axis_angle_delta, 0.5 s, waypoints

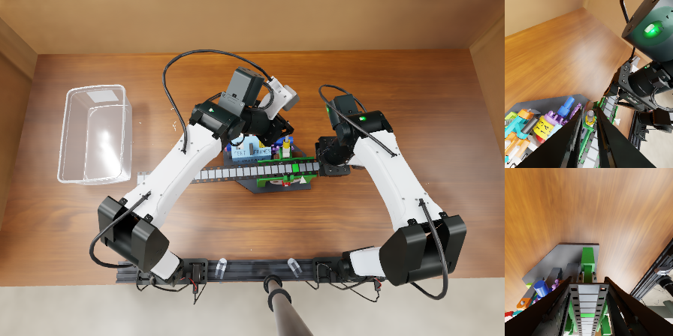R 270 -170 144, -2 16 -99, -100 -7 0, 44. L 339 -66 246, 18 -73 -66, -79 -50 34, 20. Camera 29 18 894, 30 0 -95, -1 -100 -1

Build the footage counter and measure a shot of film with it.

right position: 0.2 0.0 0.2; rotation: 0.63 -0.26 -0.73 0.6; gripper: 0.0
left position: 0.1 0.1 0.7; rotation: -0.70 -0.60 0.38 1.4; gripper: 0.9
